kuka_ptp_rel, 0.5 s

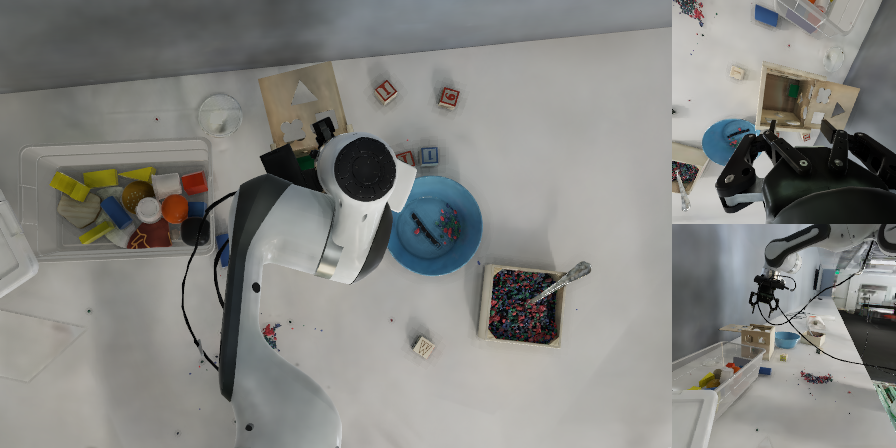R joints -1 19 -15 -93 14 120 49, 679 -147 201, 17 8 -98, 92 34 19, 79. Camera 513 -136 1301, 7 0 -100, -9 -100 0

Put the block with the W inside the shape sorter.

PTP_REL {A1 -1.79, A2 -6.39, A3 -1.00, A4 -8.84, A5 -2.13, A6 0.54, A7 -7.71}
GRIP(78.5)
